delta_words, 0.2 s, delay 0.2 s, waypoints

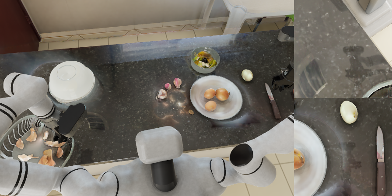R 488 720 478, 1 100 0, 100 -1 1, 20. L -277 784 316, 4 100 3, -46 5 -89, 7. Camera 883, 0 85 52, 100 0 0

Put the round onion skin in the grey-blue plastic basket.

R away 1 tipaway 0 L left 64 near 13 tipnear 1 ccw 2 close 7
